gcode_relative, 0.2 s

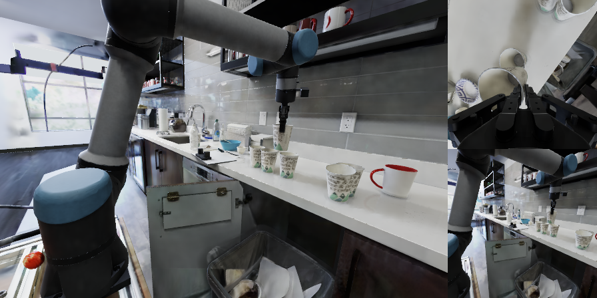R 677 -29 242, 21 12 -97, -84 -48 -24, 7. Camera 26 -426 293, 63 75 -21, 77 -63 3

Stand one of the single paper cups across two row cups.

G91 G1 X12.1 Y40.4 Z-0.2
